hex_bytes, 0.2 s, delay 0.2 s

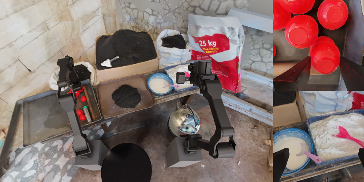R 301 667 527, -4 64 77, 100 1 4, 86. L -432 895 612, 0 100 -1, -40 1 92, 33. Camera 948, 0 85 53, 100 0 0

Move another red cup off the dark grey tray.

8008008008008008000008027F681B800800800A11
